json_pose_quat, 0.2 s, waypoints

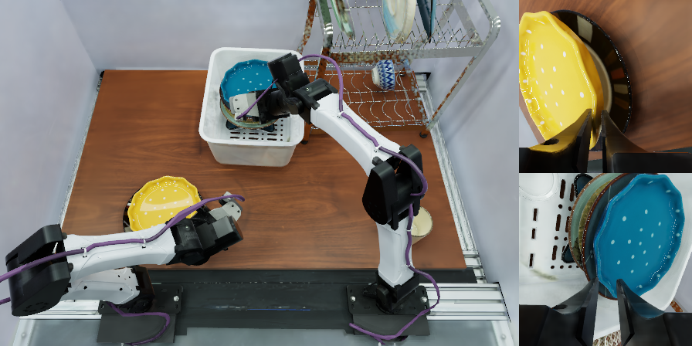R 466 -5 199, 45 52 -72, 77 17 61, 20. L 167 193 74, 68 12 -72, -49 -66 -57, 10. Camera -160 19 971, 48 -1 -88, 0 -100 1
{"right": {"position": [0.466, -0.005, 0.199], "rotation": [0.040, 0.526, 0.765, 0.370], "gripper": 0.020}, "left": {"position": [0.167, 0.193, 0.074], "rotation": [0.203, -0.856, 0.360, -0.311], "gripper": 0.010}}

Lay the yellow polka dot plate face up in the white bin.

{"right": {"position": [0.437, -0.051, 0.259], "rotation": [-0.004, 0.535, 0.739, 0.409], "gripper": 0.021}, "left": {"position": [0.192, 0.183, 0.179], "rotation": [0.219, -0.806, 0.449, -0.317], "gripper": 0.000}}
